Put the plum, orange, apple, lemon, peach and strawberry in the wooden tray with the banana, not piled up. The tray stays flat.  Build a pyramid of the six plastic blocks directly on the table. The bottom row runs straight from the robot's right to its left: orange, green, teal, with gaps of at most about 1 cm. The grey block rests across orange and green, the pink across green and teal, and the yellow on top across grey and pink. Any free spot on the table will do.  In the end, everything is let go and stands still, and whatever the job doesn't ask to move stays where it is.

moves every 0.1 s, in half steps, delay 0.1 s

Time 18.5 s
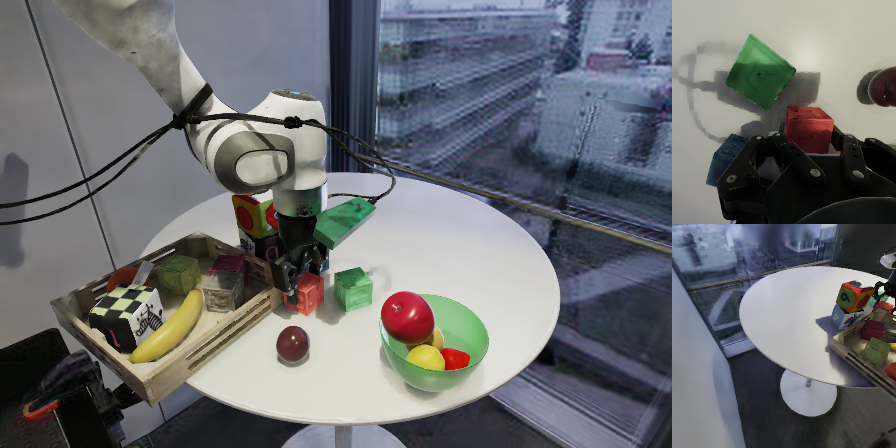C528 R484614394500600500446499416060e413470345

R498498500500500500460
R498500500500500500460
R500502500500500500460
R500500500500500500460
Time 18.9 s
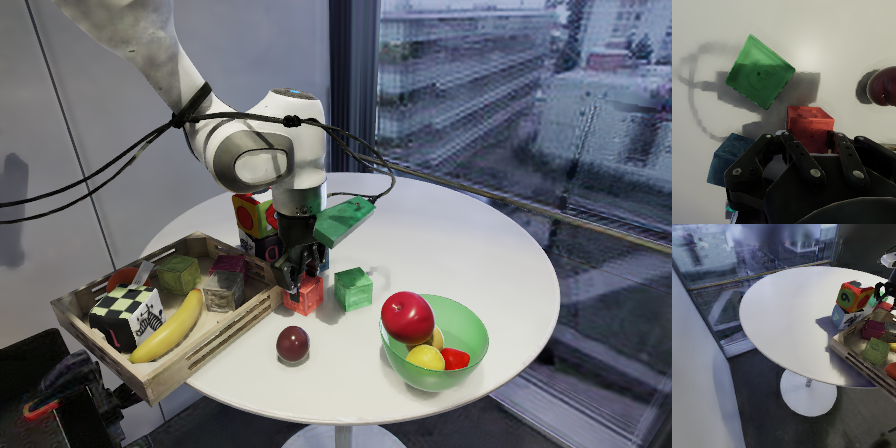C528 R484614394500600500446500416046e412470345

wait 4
R502484498
R504466499
R513426496500504500490
R520390488
R548362490498510502490
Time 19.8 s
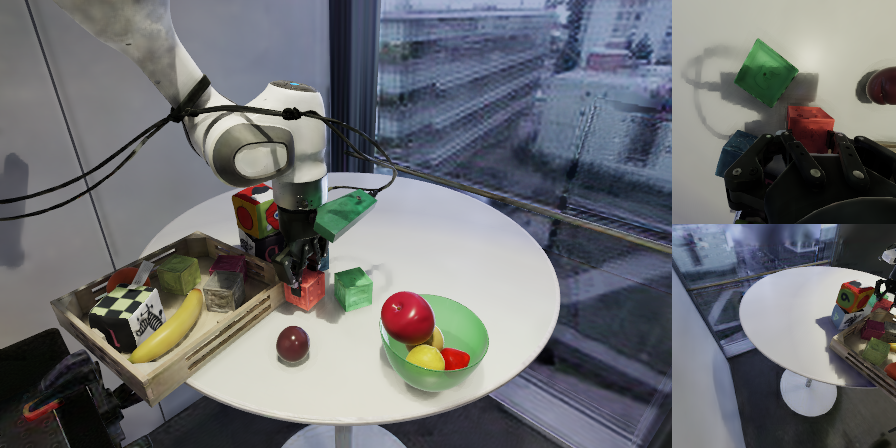C528 R485610395500600501446501416046e411468343

R573344495496514501490
R613378514496518501490
R645422530494520501490
R668490545492520503490
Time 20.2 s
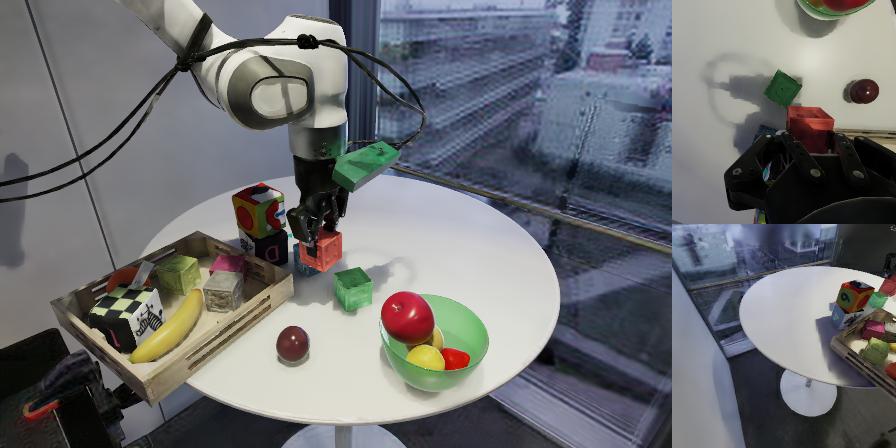C528 R495589396501600504441504419046e409465337

R680548559490520503490
R669594566489518505490
R655618570491516505490
R618622559493514505490
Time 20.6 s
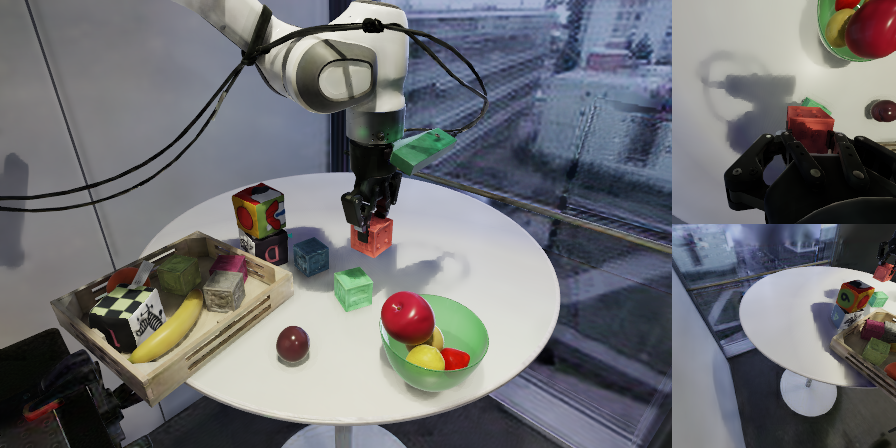C528 R517589401502600503435504424046e420475345

R589612549493512505490
R556586535495508505490
R535562527497506506490
R522534519497506506490
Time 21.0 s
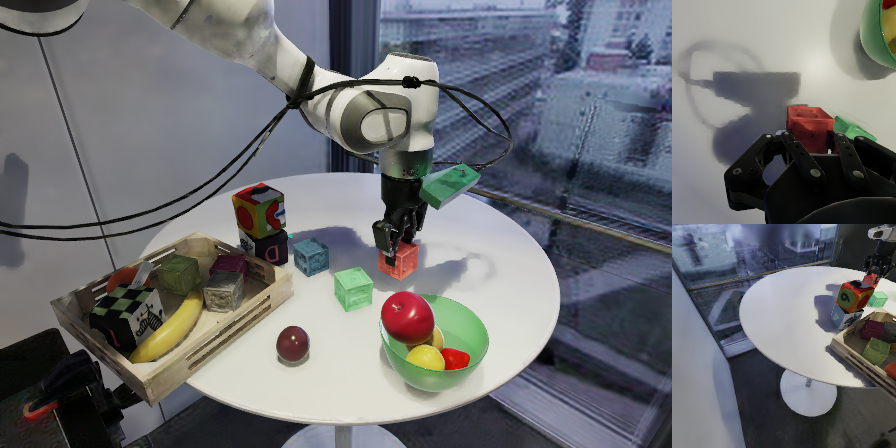C528 R529605407502600501432502427046e431490353

R512518514497506506490
R509508509497504506490
R505508509499504506490
R503510506498504504490
